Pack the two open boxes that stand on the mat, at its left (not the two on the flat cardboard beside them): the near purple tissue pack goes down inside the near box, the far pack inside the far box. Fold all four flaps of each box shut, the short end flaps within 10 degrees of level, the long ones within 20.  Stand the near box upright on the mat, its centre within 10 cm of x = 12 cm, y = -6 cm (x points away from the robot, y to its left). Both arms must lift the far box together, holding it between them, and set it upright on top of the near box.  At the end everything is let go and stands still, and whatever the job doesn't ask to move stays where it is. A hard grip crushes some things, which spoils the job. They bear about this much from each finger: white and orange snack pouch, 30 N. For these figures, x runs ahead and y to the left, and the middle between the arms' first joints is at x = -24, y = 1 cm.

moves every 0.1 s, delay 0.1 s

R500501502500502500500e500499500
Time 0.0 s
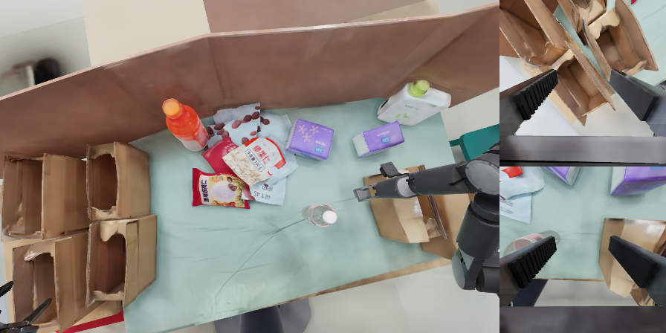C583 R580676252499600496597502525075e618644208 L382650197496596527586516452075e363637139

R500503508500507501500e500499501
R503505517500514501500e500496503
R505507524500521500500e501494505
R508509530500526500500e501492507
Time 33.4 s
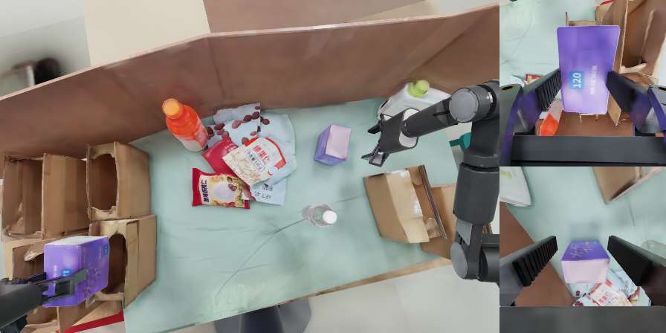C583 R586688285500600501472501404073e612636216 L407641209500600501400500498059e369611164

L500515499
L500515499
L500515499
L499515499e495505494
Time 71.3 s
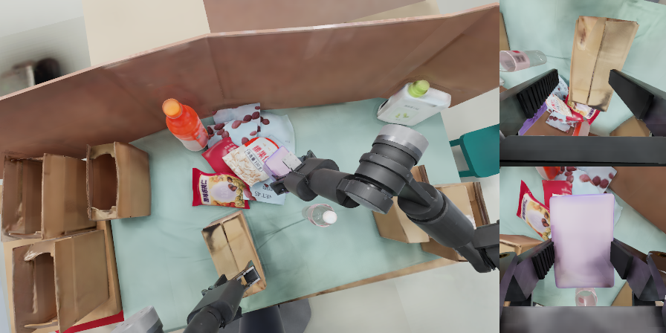C583 R522669266483596520576500565059e605621224 L481671201515598514420520444073e405632166

L376497487498466517500e450503484
L379492479499465517500e452502482
L396489475500468515500e458501482
L420489476501475512500e467500485
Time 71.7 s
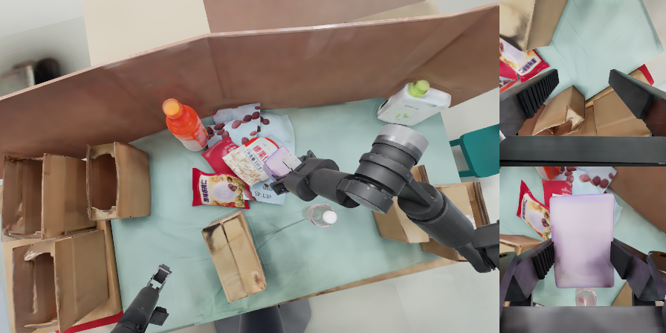C583 R522669266483596520576500565059e605621224 L431668193483598511455502411073e388633161

L452493483500485507500e480500490
L482498494500494502500e492500495
L496500499
hold
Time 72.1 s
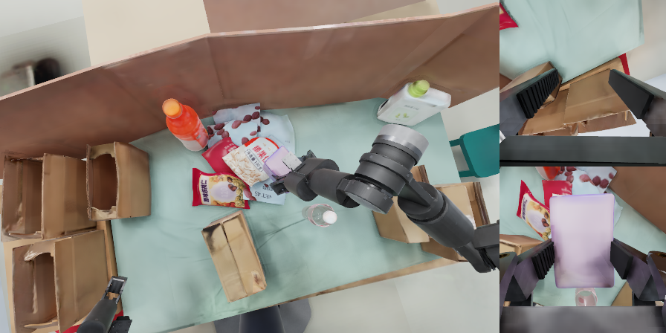C583 R522669266483596520576500565059e604621224 L419667190476597508468500405073e381633158

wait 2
R488501497500497501500e493499500
R455505488501492503500e475499500
R417508474503486505500e453497498
R388509458505480506500e436494494
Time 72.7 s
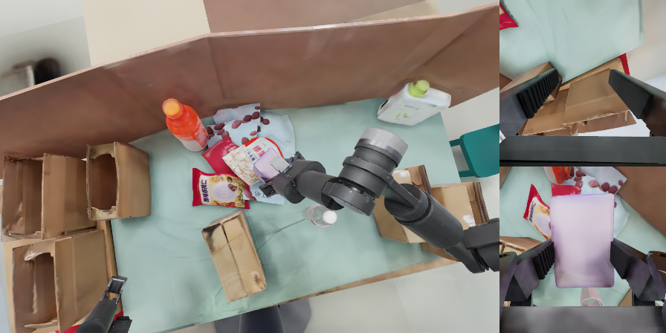C583 R505672262477595520569501572059e595620223 L419667190476597508468500405073e381633158

R376507445507476507500e428490489
R378503436508475507500e428487484
R393498436509478506500e434485481
R418496444508482505500e448486481
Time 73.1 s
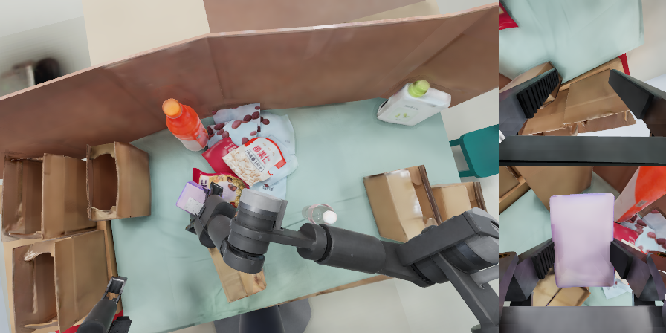C583 R455674239460589521542497591059e571617219 L419667190476597508468500405073e381633158

R450497462505488503500e468490487
R480498483502496501500e486495494
R496499496
hold
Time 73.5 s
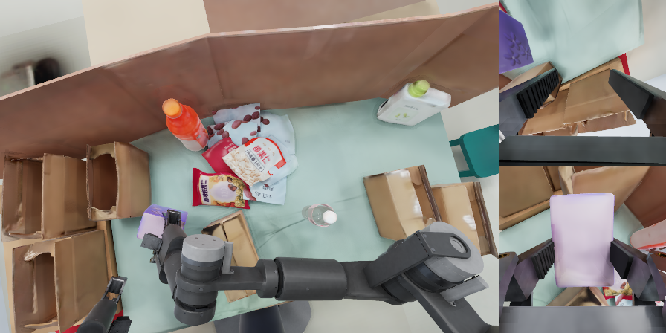C583 R442673229456587521532494594059e559614215 L419667190476597508468500405073e381633158

hold
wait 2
R508526476496500494500e493506493
R526569432488500482500e480517478
R530572423487499480500e477519473
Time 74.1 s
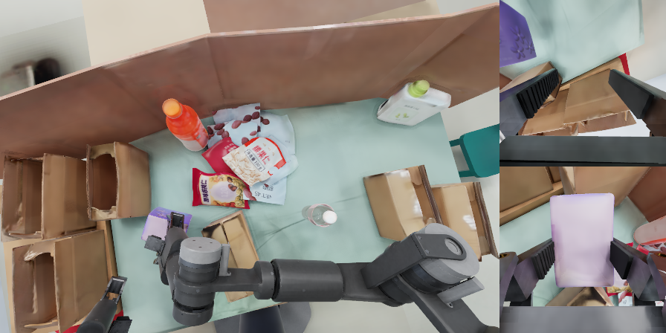C583 R448686218467593515533497594059e557615213 L419667190476597508468500405073e381633158

R514534458494499491500e488510485
R501507489
hold
hold
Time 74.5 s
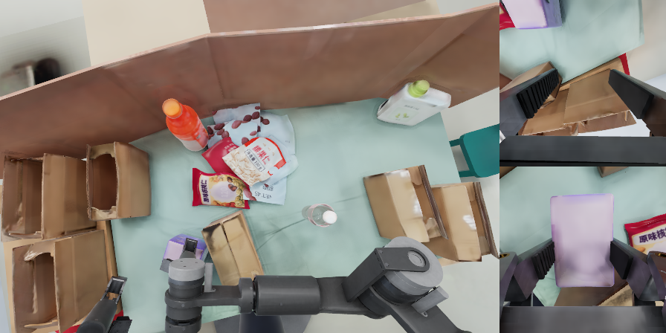C583 R452695207475597509532500595059e553619207 L419667190476597508468500405073e381633158

hold
R500506499
R500512500
R501509499
R501507499
R500509500
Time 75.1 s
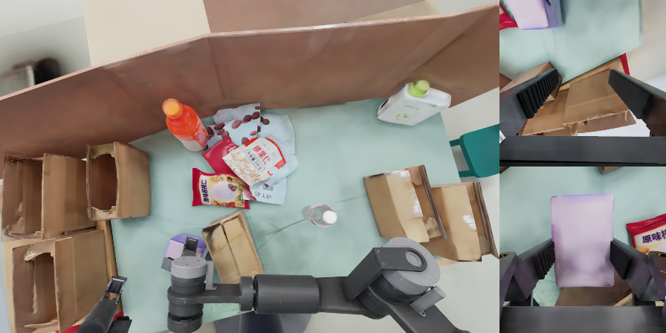C583 R451698207475596509532500595059e553620207 L419667190476597508468500405073e381633158

R500507500
R500503500
R500501500500500499516
R500500500500499500516
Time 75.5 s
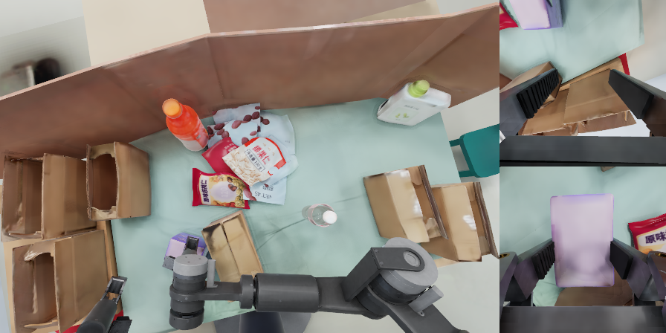C583 R452701207475597509532500595062e554621206 L419667190476597508468500405073e381633158

R500500499500499500513
R501501500
hold
hold
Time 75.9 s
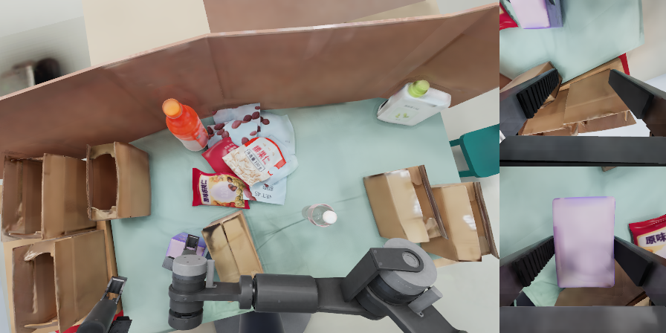C583 R451700207475597509531500595073e553621206 L419667190476597508468500405073e381633158

hold
R500494500
R500488501
R499485502
R499485502
R499485501
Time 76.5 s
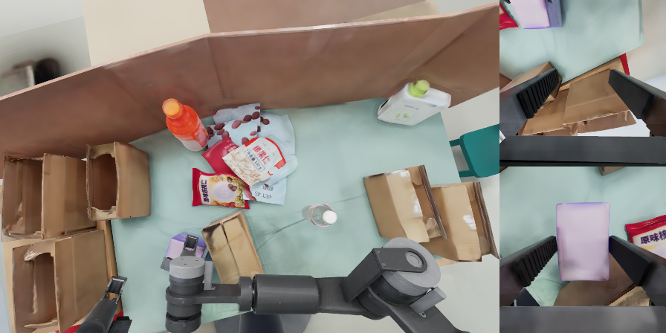C583 R452696207476597509531499595073e553619207 L419667190476597508468500405073e381633158

R500485501
R500486501
R499490502
R499490503
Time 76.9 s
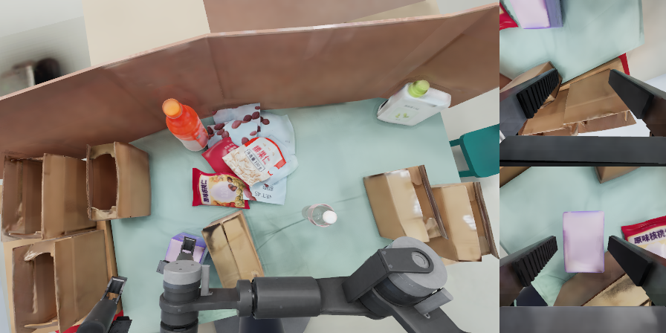C583 R451690207475597509531499595073e552616209 L419667190476597508468500405073e381633158

R501488504
R501486506
R501486506
R500486506
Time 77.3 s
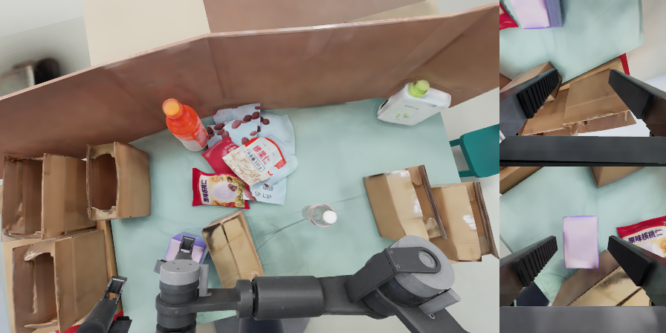C583 R452685209475597509531499595073e552614210 L419667190476597508468500405073e381633158

R500492504
R500498502
hold
hold
